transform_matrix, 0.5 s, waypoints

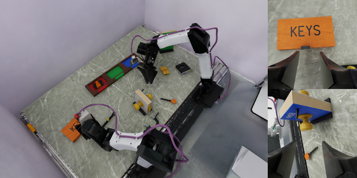R 277 -52 111, -29 86 -42, 58 -20 -79, 57. L 344 377 89, 87 2 -48, 2 -100 -1, 45. Camera -47 446 939, 36 -41 -84, -75 -67 0
right matrix: 0.762 0.582 -0.285 0.277 0.472 -0.197 0.859 -0.052 0.444 -0.789 -0.425 0.111; gripper: 0.057
left matrix: 0.484 0.020 0.875 0.344 0.004 -1.000 0.021 0.377 0.875 -0.006 -0.484 0.089; gripper: 0.045

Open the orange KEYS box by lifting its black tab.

right matrix: 0.761 0.583 -0.284 0.277 0.472 -0.197 0.859 -0.052 0.445 -0.788 -0.425 0.111; gripper: 0.056
left matrix: 0.493 0.086 0.866 0.340 0.033 -0.996 0.080 0.387 0.869 -0.011 -0.494 0.079
